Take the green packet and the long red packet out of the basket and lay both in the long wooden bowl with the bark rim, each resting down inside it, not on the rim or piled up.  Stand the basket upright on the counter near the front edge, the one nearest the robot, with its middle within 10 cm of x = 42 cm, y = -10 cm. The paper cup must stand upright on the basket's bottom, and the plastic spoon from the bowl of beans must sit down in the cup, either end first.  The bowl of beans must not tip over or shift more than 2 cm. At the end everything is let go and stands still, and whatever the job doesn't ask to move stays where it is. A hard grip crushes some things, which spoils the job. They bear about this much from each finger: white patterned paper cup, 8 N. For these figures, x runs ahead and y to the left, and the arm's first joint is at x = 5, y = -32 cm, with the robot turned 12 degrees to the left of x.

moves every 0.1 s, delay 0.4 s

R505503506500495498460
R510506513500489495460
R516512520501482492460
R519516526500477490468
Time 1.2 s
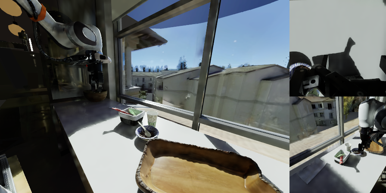C513 R430527382504599488427511567088e396418283

R522521531500472488478
R524524534500468487488
R524526538500467486500
R524526539500466486500
R525526540500467487500
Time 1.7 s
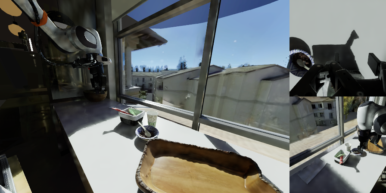C513 R436532389518598491414520548043e399419288

R526526540501467487500
R527525540501468487500
R527526541502470486500
R526525541502470486500
R526525542502470487500
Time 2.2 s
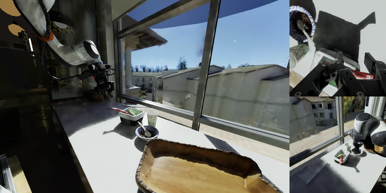C513 R444541401536593503407535514042e404420298

R525525542502471488500
R525525542502471488500
R524524540502473488500
R523524539502474489500
R520519529501480491500
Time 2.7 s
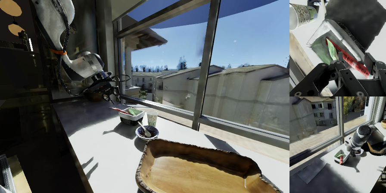C513 R452550413548585522418552478042e412424308

R518514519500486493500
R512507513501492496500
R506501511501496498500
R503497509502498499500
R502496508
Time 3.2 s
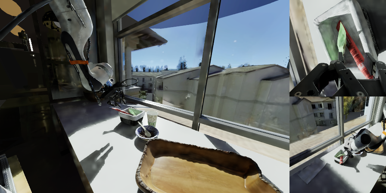C513 R460559422551578537437563454042e420429317

R502496508
R502497507
R501498506
R501500504
R501501502
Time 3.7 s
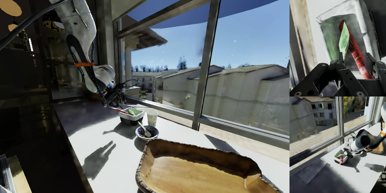C513 R461560423551577538439564453042e421431319

hold
hold
hold
hold
hold
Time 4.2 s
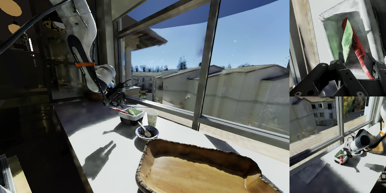C513 R462559425551576540440565453042e422431320

hold
R504507507501499501500
R508515514502499502500
R513521516
R516525516500501500500
R516525515
R515524515
R515523515500501500500
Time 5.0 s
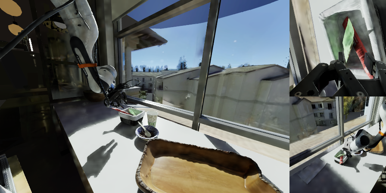C513 R464562427550576541439565454042e424434323

R515522515
R515521514
R516520513
R512514509
R507507505
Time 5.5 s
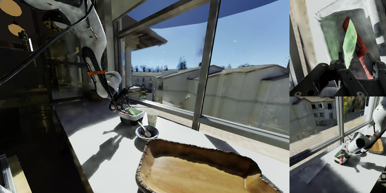C513 R468570431550577540439564454042e428439328

R503502501
R499500497499501500500
R499500497499501500460
R499500497499501500460
R499500497499501500460
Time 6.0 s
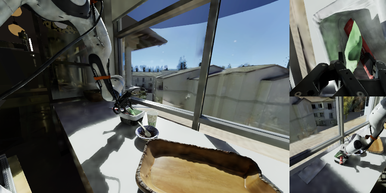C513 R472575434551576540439565454042e431444332

R499500497499501500471
R499500497499501500481
R499500497499501500488
R499500497499501500488
R499500497499501500488
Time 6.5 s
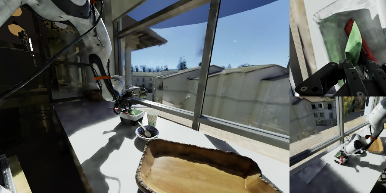C513 R472575434551576540439565454013e431444332

R499500497
R499500497
R499500497
R499500497
R499500497
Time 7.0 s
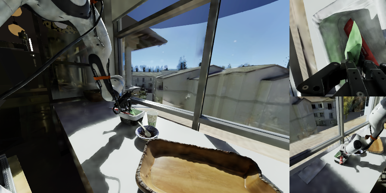C513 R472575434551576540438564455013e431444332

R500500497
R500499497
R500499498
hold
hold
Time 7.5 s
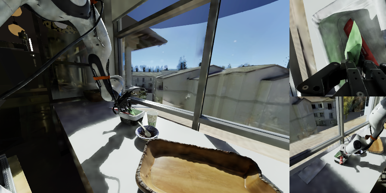C513 R472575433551577539439564454012e431444332

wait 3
R496486494499499500490
R493473488498499501490
R489450486
R488430487
R491414485500500499490
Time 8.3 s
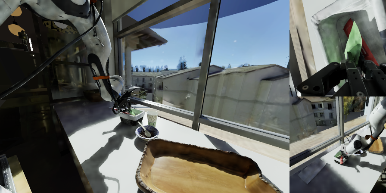C513 R471574432551577538438563453012e429441329

R495407481500502497490
R511416468501506496490
R526428456502510496490
R543454446503514495490
R555473442504516495490
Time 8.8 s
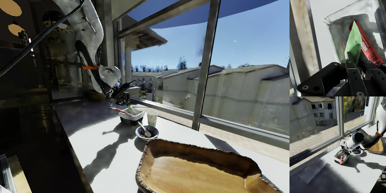C513 R469550428551578535437562454012e422431318

R560488440504517496490
R562494442504518496490
R561496444504517496490
R561494446504517495490
R564494450504517495490
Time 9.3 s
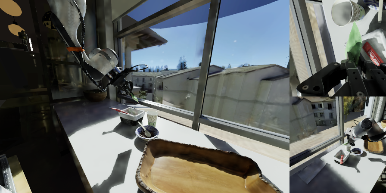C513 R484537409560576527433565465012e415423304

R567495453503517495490
R567495453503517495490
R568496453503517494490
R569496453503517494490
R571497453503516494490
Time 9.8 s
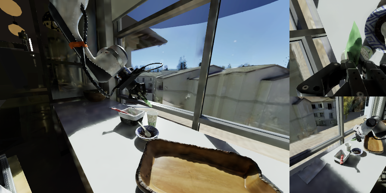C513 R509538382567573511429568482012e418422299

R572498454503517495490
R573500453504518495490
R575500453503518495490
R576500454503518495490
R578505454502517493490
